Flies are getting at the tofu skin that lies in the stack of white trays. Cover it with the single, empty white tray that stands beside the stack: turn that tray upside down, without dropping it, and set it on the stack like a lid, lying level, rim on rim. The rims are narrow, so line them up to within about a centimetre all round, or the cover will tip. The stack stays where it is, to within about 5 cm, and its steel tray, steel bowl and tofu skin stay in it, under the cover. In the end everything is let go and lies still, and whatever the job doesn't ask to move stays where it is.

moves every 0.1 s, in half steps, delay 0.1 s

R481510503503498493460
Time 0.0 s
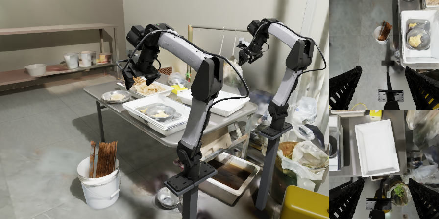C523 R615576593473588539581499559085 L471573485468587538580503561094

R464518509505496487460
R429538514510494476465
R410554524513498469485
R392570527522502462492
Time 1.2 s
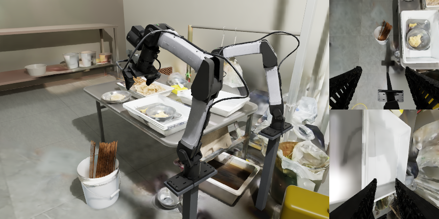C523 R565618590516574566548436560041 L471573485468587538580503561094

R435572510549502481500
R451546514541502489500
R461532516537502494500
R472514515529502497500
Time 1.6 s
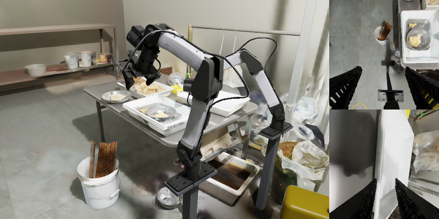C523 R558631590521561576540424550041 L471573485468587538580503561094

R480508511525502497500
R485496509518502499500
R489490506515502500500
R491488505511502500500
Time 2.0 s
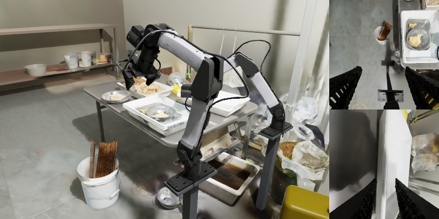C523 R557632591522558579540421547041 L471573485468587538580503561094

R492488503511502500500
R494490504509500499500
R495492502510500497500
R497494501508500497500
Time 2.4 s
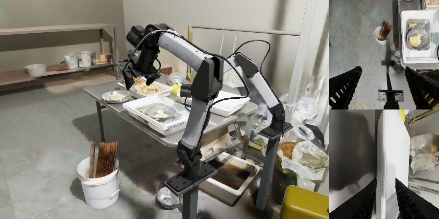C523 R556631591521555580541420544041 L471573485468587538580503561094

hold
R503496499
R506498500
R506498500
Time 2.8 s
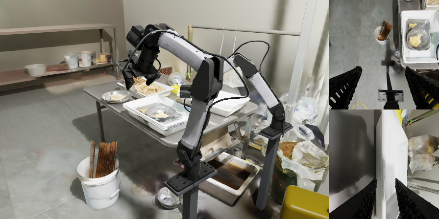C523 R555631591521554582542419542040 L471573485468587538580503561094

R507500499
R505500498
R504500500
hold
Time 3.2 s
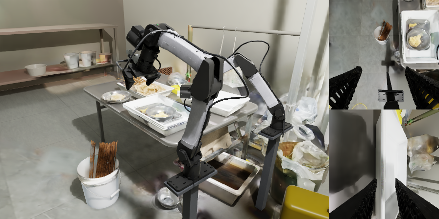C523 R556631591522553582540419542040 L471573485468587538580503561094

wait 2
R499508508504500495500
R498514514508500490500
R498514516508500490500
R499514517509500489500
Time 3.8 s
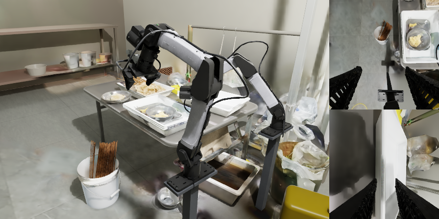C523 R555633592524551583537417540040 L471573485468587538580503561094

R501508518510500491500
R501506520513500490500
R502506516510500491500
R501508518509498493500
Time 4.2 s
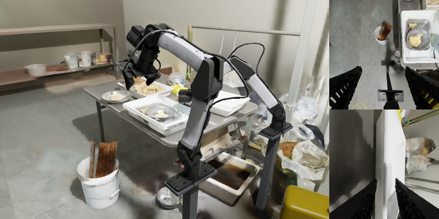C523 R555635593525546585534413537040 L471573485468587538580503561094

R503508519507500492500
R502506520507500494500
R501508518506500496500
R500506515
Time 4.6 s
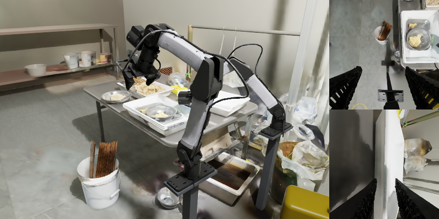C523 R556635594526543586531411535040 L471573485468587538580503561094

R499504513
R499504513
R499504513
R500506511
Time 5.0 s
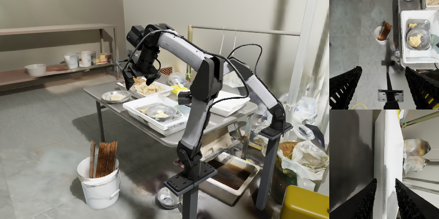C523 R555635595526542587531411534040 L471573485468587538580503561094

R501506507
R502506501
R503506499
R503506497
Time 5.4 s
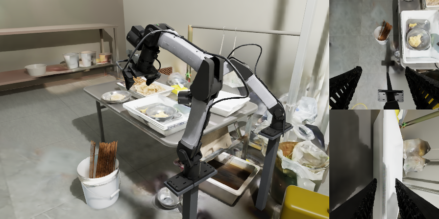C523 R555635596526542587532411533040 L471573485468587538580503561094

R505506498
R505504498
R503502497
hold
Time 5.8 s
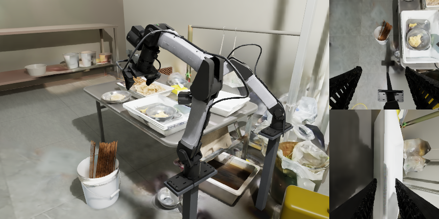C523 R556635596526542587531411533040 L471573485468587538580503561094

hold
R501500503
R502502505
R502502505
R502500505
R502498505
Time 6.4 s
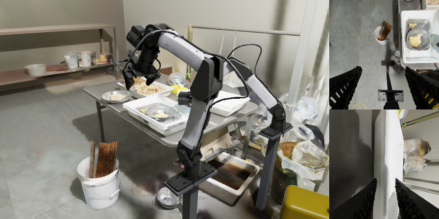C523 R556636596526542587530411534040 L471573485468587538580503561094

R500498504
R500498504
R500496504
R500496504
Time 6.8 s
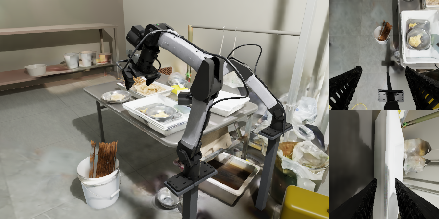C523 R556636596526542587530411534040 L471573485468587538580503561094

R499496502
hold
hold
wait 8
R500498500500500500460
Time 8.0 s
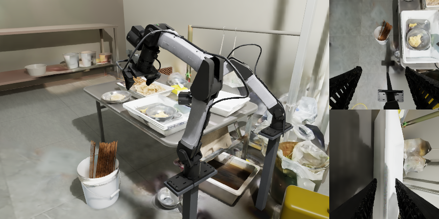C523 R556636597526542587531411534040 L471573485468587538580503561094

R498498499500500500460
R498498499500500500483
R498500499498500499493
R499502497498500499493
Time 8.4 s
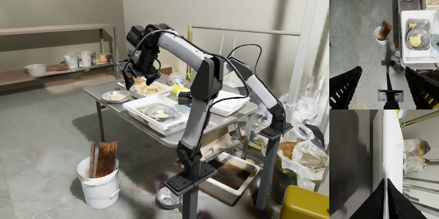C523 R556636597526541587531411533008 L471573485468587538580503561094

R499502497498500499493
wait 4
R502492501
R503484503502500496493
R508464507506500492493
R513442512509500489493
R522418520516500483493
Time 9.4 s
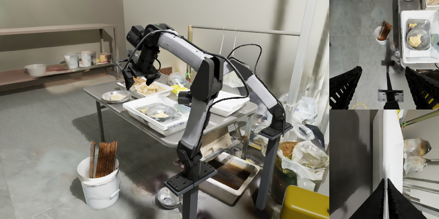C523 R556635597527542587532411534008 L471573485468587538580503561094

R529396529522500479493
R535380536527498476493
R535362540531498476493
R529360534533496479493
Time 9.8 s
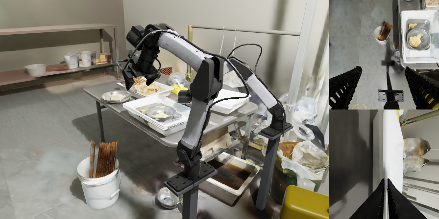C523 R559631599530541586526410534008 L471573485468587538580503561094

R522362526534496481493
R514378519532496485493
R510392517531496489493
R511400515530496491493
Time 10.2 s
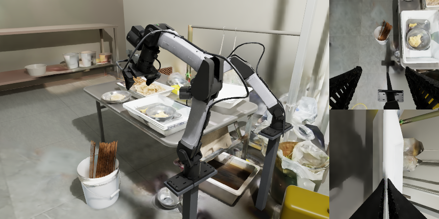C523 R560627600531538587523408532008 L471573485468587538580503561094

R509404515529496492493
R509406515529496492493
R509406515527496492493
R509410515527496492493
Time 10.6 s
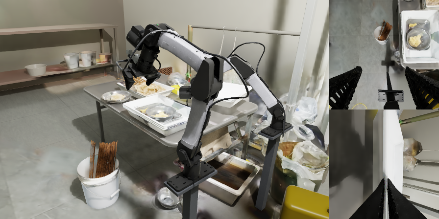C523 R560623601531536588521407531008 L471573485468587538580503561094

R507424514525496493493
R504448512522498494493
R500472511518500494493
R499490508512500496493
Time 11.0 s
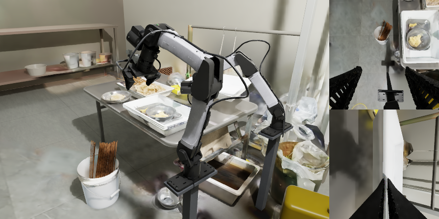C523 R561615602531529591519405524008 L471573485468587538580503561094

R498498506507500499493
R498508504
R497512501
R497512501
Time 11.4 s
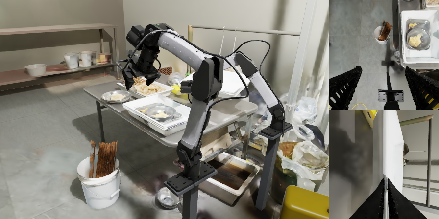C523 R561613602531526592518404521008 L471573485468587538580503561094

R498514499
R497512501
R498512499
R498512499
R500512500
